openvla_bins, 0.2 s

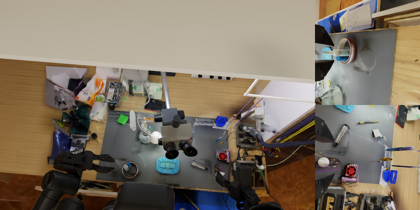R 314 315 1106, -13 -18 97, 99 -7 12, 62. L -221 286 1149, 68 29 67, -3 -91 42, 28. Camera 1275, 2 -43 -90

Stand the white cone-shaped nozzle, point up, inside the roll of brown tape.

120 139 138 112 144 163 112 112 120 109 128 128 128 67
